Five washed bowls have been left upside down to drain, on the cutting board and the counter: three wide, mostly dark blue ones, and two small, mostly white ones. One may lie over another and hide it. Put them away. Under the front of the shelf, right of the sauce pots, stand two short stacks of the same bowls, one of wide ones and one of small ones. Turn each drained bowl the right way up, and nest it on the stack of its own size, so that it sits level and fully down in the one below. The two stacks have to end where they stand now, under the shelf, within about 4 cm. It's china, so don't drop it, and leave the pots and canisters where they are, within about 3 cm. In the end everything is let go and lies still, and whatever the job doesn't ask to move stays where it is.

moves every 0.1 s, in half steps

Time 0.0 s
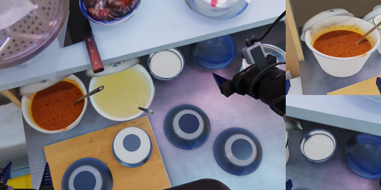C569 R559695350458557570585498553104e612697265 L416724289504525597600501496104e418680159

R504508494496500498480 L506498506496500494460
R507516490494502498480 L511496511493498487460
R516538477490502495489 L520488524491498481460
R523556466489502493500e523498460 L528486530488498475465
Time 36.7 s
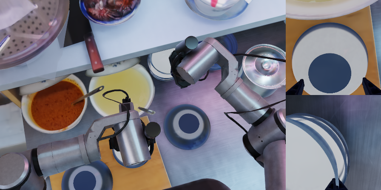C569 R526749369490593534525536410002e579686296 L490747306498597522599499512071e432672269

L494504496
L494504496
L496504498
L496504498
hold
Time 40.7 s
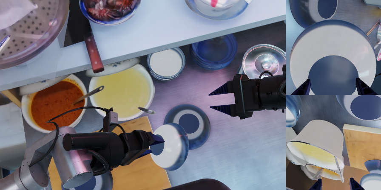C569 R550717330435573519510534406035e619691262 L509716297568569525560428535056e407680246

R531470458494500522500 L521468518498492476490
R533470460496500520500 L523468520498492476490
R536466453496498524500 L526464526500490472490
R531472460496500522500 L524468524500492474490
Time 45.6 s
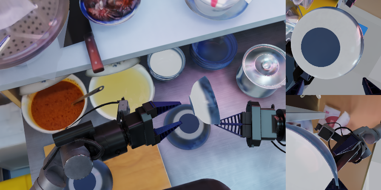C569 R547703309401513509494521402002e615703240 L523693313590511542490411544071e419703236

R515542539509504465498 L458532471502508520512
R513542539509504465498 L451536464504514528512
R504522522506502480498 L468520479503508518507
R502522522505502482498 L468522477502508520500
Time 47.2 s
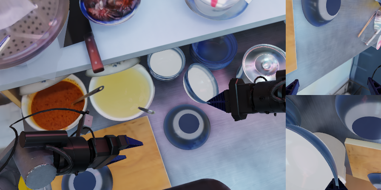C569 R550730335437574523508536407002e621689260 L492716293573565522560424527083e399681230

R476524554506502476498 L460536475504512526500
R474516550506502480498 L462532479502510524500
R468508548505500482498 L464532479502510524500
R463508557506502478498 L460536477502512526500
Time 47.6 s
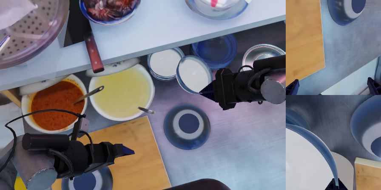C569 R545734345451583526512537408002e615687272 L484722289562576519574436519083e397676230

R458504551508500481498 L464534479502510524500
R456502551508500479498 L460536479504510526500
R454502553506502474498 L454542476504512528500
R461496541506500480498 L463534481502510522500
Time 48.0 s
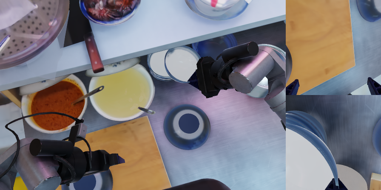C569 R537735355466589530518538409002e604685285 L476729286548586518586450511083e396674230

R465500537505500482498 L462534479502512524500
R467506542506502476498 L450544476503514532500
R472500528503500484498 L465532481500508522500
R478502522503500492498 L467528481500510522500
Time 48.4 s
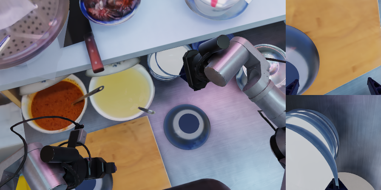C569 R532737362478592533522538410002e594683292 L468736283533593517594466503083e396673230

R482510529503502490498 L453538480505514533500
R474510524503500490498 L458538477505516537500e509514515
R480510523503500490498 L466532479503514536500e516520525
R487512515503502490498 L475524484502514530500
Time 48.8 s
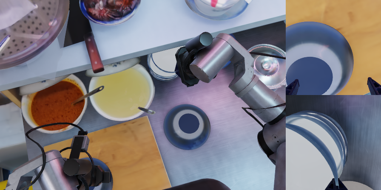C569 R528740366485593535524537410002e586682296 L459743280511598519599491492083e398675233

R489512511503502490498 L477522484502512526500
R491510507503500492498 L481518488501506514500
R493510508 L485516487
R494508506 L481514490
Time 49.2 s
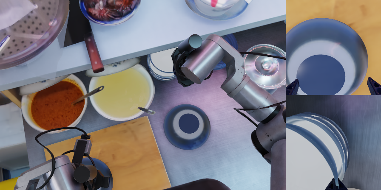C569 R527742367490593535525537410002e583683297 L456746279504598520599499488083e399675234

R494508506 L483514489
R496508506 L487512491
R498508504 L487512491
R498506502 L491508491
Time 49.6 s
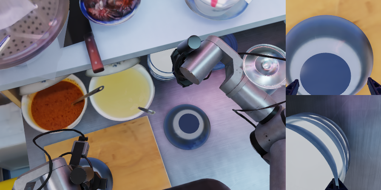C569 R527744368490593536525537410002e582683296 L454747278504598520599499488083e398675232

R498504502 L489508491
R496502502 L489510493
R496502502 L490508493
R498502502 L490508493
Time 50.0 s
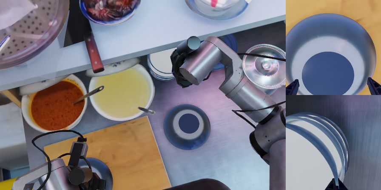C569 R527745368490593535525537410002e582684296 L454748278504598520599499488083e397675231

R498500504 L490508493
L490506493
R498498502 L492504493
R496496504 L494504494
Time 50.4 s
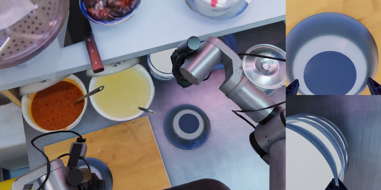C569 R527745368490593535525537410002e582684296 L453749277504598520599499488083e397675231

L496504494
L496504496
L496502496
hold
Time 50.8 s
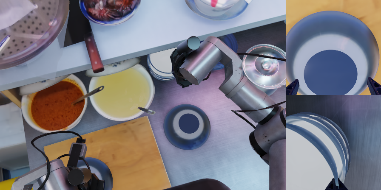C569 R527745368490593536525537411002e582684296 L453749277503598520599499488083e397675230

hold
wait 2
R500506500498500498498 L498506498
R500512500 L494514496
R500512498494500498498 L494516494
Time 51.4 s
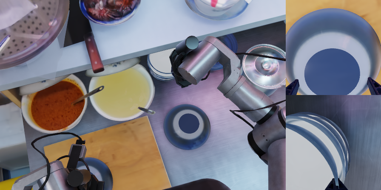C569 R527746368490593535525536410002e581684297 L452751276503598520599499488083e397675229

R502512500494500498498 L494514496
R500512500494500498498 L498512498
R500512498 L498510500
R498506498 L500506502
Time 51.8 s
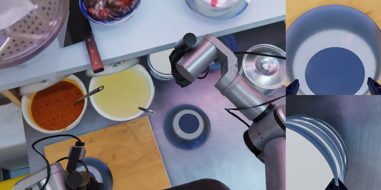C569 R527748368492594532526533409002e578683297 L451753275503598519599500488083e397676228

R498506498 L502508502
R500510498 L502510502
R500508498 L502508500
R502504498498502500514 L502504502500500500460
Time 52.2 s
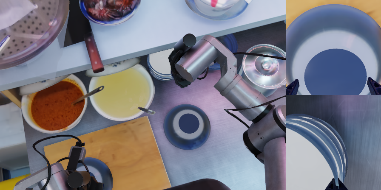C569 R526749368492594532526533409004e578683297 L451754276503598519599499488076e397677228

R502498500498500500511 L502502502502500500460
R502498500498500500507 L500502502502500500474
L500502500500500500475
R500504496 L500502500500500500475
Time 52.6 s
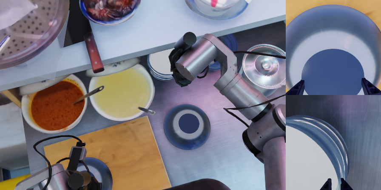C569 R526749369492594532526533409012e577683298 L451754276503598520599500488069e397677228

R498504496 L500502500500500500475
R500502496
hold
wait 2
R502494496 L504492500
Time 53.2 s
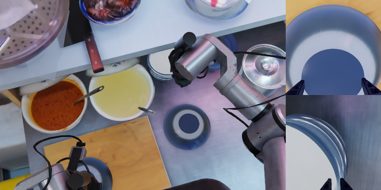C569 R526749369492595531526532409012e577683298 L451754276503598520599500488069e397677228

R502486494 L508482503
R505464486 L527458508501498486490
R508448477500500504500 L543438515504496472490
R519440459499502514500 L551424518506494468490
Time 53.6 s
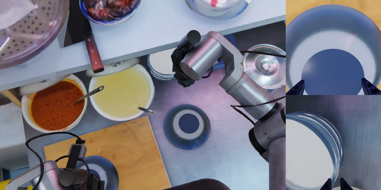C569 R528740364489595530524532409012e583682296 L458746276515597520599487491069e395673227

R531444442498504524500 L561420515507494464490
R535454443498504524523 L559428519507496466490
R530464444498504524523 L547440518506496472490
R526470450498504522512 L543448517504496476490
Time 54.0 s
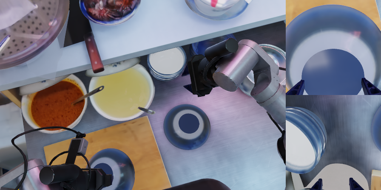C569 R534731352473592529515534407034e600683288 L469732278536591523593465494069e393668224

R530470452498504520500 L545450520504496476490e502508500
R530466450498504524500 L550450526504496474490
R530468454498504522500 L548454524504496474490
R530470452498504520500 L548456528504496474490
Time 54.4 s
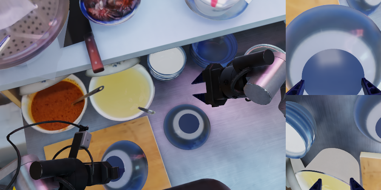C569 R540724342459587528507534406035e613685277 L479723282551582526586449496069e394670225

R530466448498504522500 L554456532504496472490
R530470452498504522500e535518435 L552458532504496474490
R530470454498504522500e527522432 L550460534504496474490
R530468450496504524500 L553458538504496472490
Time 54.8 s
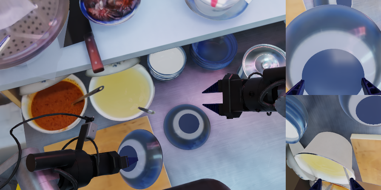C569 R545718333447580527500533405035e620687265 L488717287563573528576435497069e396675227

R530470454498504520500 L551462536504496474490
R530470454498506520500 L551462536504496474490
R530466450498506524500 L555462538504496474490
R532470452498504522500 L551466538504496474490
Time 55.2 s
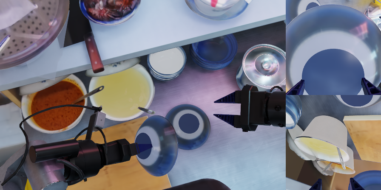C569 R552710321434570528492530405035e623691248 L501709296576557532561421498069e401683232

R532470452496504522500 L551466538504496474490
R532468450496506522500 L553466538502496472490
R530470454498506520500 L551466534502496474490
R528468452498506522500 L546468532504496474490
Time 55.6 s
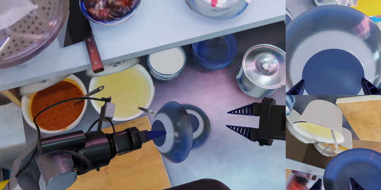C569 R557703310424558529484526405035e622695235 L511703303584542535545411498069e407690235

R526466448496506524500 L546468532504496472490
R526472454496504520500 L540476527502496474490
R514468455498504524500 L538478525502494470490
R506460450496508532500 L540476527503494464490
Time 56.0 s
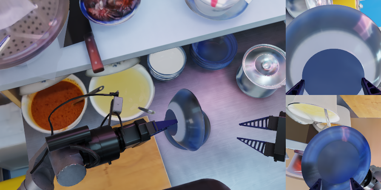C569 R561695300415544530477520405035e617699224 L520698308589523539526403497069e414699236

R485470465496508532500 L536480525501494462490
R467482483496506532500 L528484522501494462490
R458490497495504534500e458530475 L523488518502494472490
R459498505495506534500e454530478 L519486520502494480490
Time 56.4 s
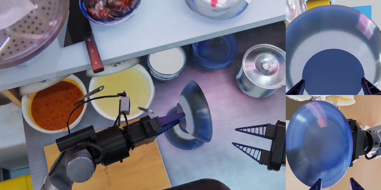C569 R555692297408523533468510406035e609705217 L526696312591502542504400496069e423709232

R465500507495506534500 L517482515501498490490
R469498506495506534500 L513484513
R475498506496504528500 L511484511
R477500506496502522500 L511486509
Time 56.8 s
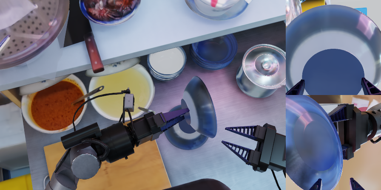C569 R549691298407504536464500407035e599711214 L528695314590500543502400496069e426710234

R481498507499502512500 L511486509
R484500505e507492492 L510484507
R486500505e517488491 L510484507
R488502501 L509486509
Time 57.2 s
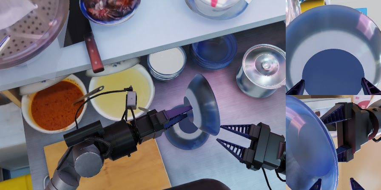C569 R546691299407501537463499407035e598711213 L530693315590500543502400496069e427709236

R488500501 L510486507e511504507
R488502503 L506488504
R490502503 L502488504
R490500503e514492497 L500492504
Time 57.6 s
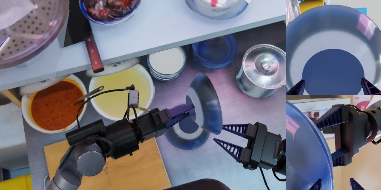C569 R544691300407501537463499407035e598711213 L531693316591500542502400496069e428710237

R490500503e516490497 L500490502
R492502499 L500490502
R496500500 L500490502
L500492502
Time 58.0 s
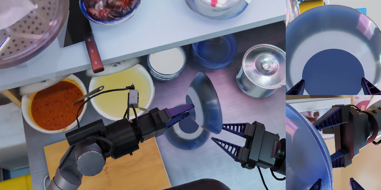C569 R543691300407501537463499407035e600710212 L531692316590500543502400496069e429710237

L500494502
hold
hold
hold
hold
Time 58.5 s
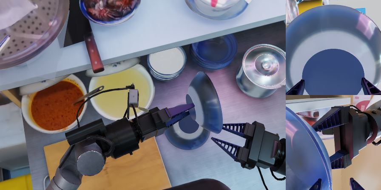C569 R543691300407501537463499407035e601710213 L531692316590499543501400496069e429710237

R504502504494496498479
R508502507490494495479
R506500506496496498474
R502498502500500500484
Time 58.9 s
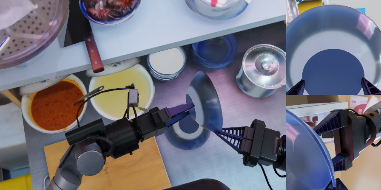C569 R544692301406505534466496406003e604708215 L531692316590499543501400496069e429710237

hold
hold
L500500498500500500516
L500500498500500500516
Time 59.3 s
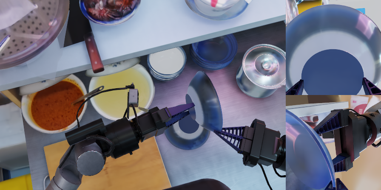C569 R544692301406505534466496406003e604708215 L531692316590499543501400495071e429710237

R506498502 L494502496500500500512
R510498505 L488506495
R515510519501502488497 L489516491
R518522531504502476497 L493526487
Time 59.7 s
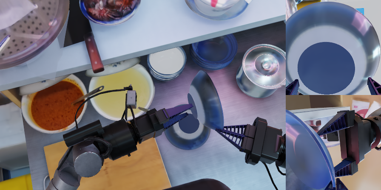C569 R546694303407511535465498406003e606707217 L530692315590498543500400495083e428710236

R517534545506504470497 L504538480503502514500
R514542551507506466497 L514544477506502525500
R510542551505504464497 L520542475512502529500
R508542551505504462497 L524546476513502533500
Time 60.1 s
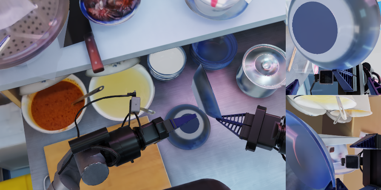C569 R549702312413530538463509408003e613704223 L532700312590509543515402490083e425709236

R508544551507504462497 L524548478513504533500
R506542549507504464497 L524546478513504533500
R506542551505504464497 L519550483511502535500
R506542551505502464497 L521548486511504533500
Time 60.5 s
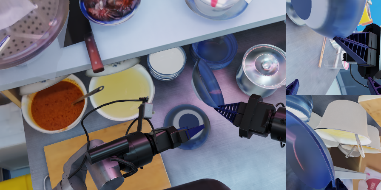C569 R552714325428554543464525410003e619699234 L536711309585530544542411480083e427707240

R506540553507502464497 L516550495513504533500
R508540557507504464497 L514552501513502533500
R509536559507504464497 L511552507511502533500
R509532561507504466497 L509552509509502533500
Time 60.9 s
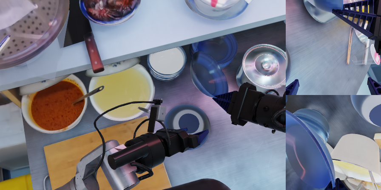C569 R554723336447570548470537412003e621695245 L539721310576545546561426471083e432707245

R505516539504502480497 L503534508506500521500
R507514539503500482498 L503530508507502519500
R516522557504502476498 L501540514508502525500
R514516555504502480498 L503534510508502521500
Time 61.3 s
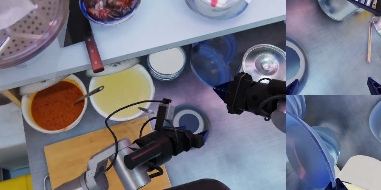C569 R556727345458575550474543413003e621692254 L540727312570553548570437467083e435706249

R514512555504502480498 L499534512508500523500
R519512566504504476498 L499538518510500527500
R515506559504504480498 L501532516508502521500
R515506559504502478498 L499538516508502525500
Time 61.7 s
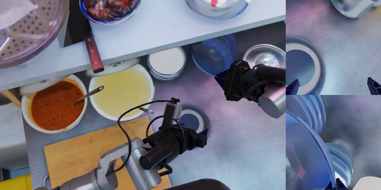C569 R560731358472580552480549415003e617690266 L540734316560561552580453463083e441705253

R519508568504504472498 L496544522510502531500
R514502551504502480498 L501530514506502521500
R509502543503502482498 L497532518508500523500
R514510549504504474498 L496540522512500531500
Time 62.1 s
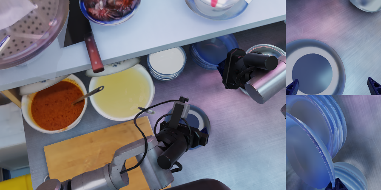C569 R564733368488583555487553416003e612688276 L540741320548567556587471460083e447702257

R510508549504502480498 L499538518513502535500e538472533
R509508541503502488498 L495534518513502535500e537468535
R509512533503502488498 L495526518512502531500
R504514524503500490498 L497524514508502527500
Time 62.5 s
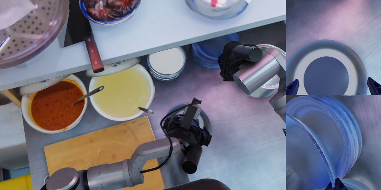C569 R565736375497583556492556417003e606687281 L540747323533572561590495457083e454698263

R503514518503500490498 L497520512505500514500
R503514514503502490498 L495518510
R501512512503502492498 L493518510e497486510
R501510510502500494498 L496516506e497482514
